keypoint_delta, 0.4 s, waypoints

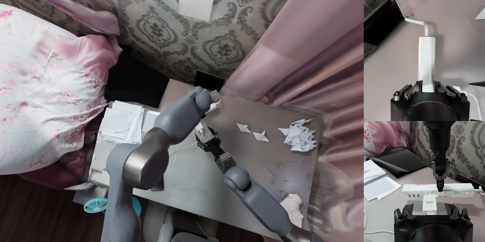R 103 929 112, -42 53 74, 87 0 50, 71. L 92 952 209, 9 100 5, 44 0 -90, 23. Camera 1021, 0 99 17, 100 0 0

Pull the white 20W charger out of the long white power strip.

R487550522510501507494501496 L499528499490499520510499479
